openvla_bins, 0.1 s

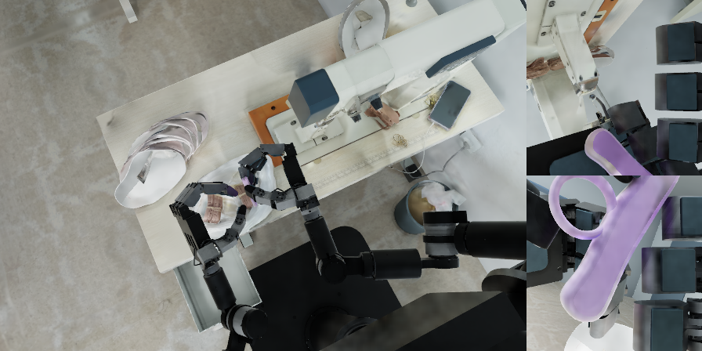R -45 17 925, -94 34 0, 27 75 -60, 8, tips -111 -72 125, -101 -101 119, -67 -105 113, -41 -118 109. L -59 56 960, 85 -44 28, -52 -74 43, 34, tips -109 68 129, -103 106 128, -80 125 127, -56 143 122. Camera 1211, 0 -28 -96

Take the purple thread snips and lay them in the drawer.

128 128 128 128 128 128 15 128 128 128 128 128 128 128 128 128 128 128 128 129 129 132 126 132 124 76 128 128 128 128 128 128 128 128 128 128 128 128
